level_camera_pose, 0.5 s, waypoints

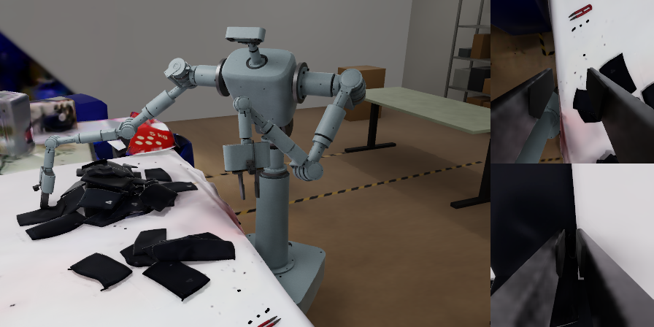R -954 890 1851, -20 97 -13, -53 1 85, 14. L 16 601 1338, 7 97 -23, -95 0 -30, 44. Base. Head 0 66. Camera 912, 0 34 94, 100 0 0
R262722713480597487447501585014 L504650584507597477405500470044 B500500500 E500500

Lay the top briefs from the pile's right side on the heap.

R263713713480597487446501584000
